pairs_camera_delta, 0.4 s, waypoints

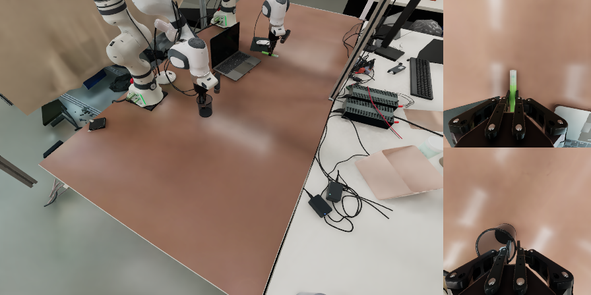R -96 -227 1105, 2 56 83, 2 83 -56, 17. L 364 -696 1512, 3 56 83, -50 73 -48, 14. Camera 878, -2 -56 -83

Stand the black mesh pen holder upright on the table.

R: position x=+1 y=+2 z=-1 grip=-17 | L: position x=-2 y=-29 z=-38 rotation rx=+0.0 ry=-0.1 rz=-0.1 grip=-14
